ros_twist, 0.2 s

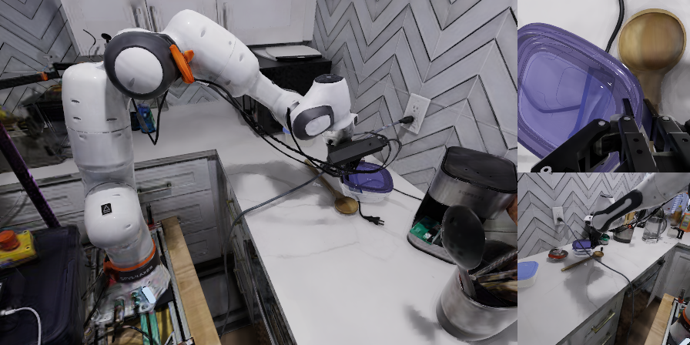R 656 -80 87, 31 -8 -95, -90 29 -32, 15. Camera 112 -558 582, 36 74 -57, 90 -44 -1

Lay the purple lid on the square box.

twist: {linear: {x: -0.001, y: -0.002, z: -0.001}, angular: {x: 0.00, y: 0.01, z: 0.02}}
gripper: {position: 0.000}
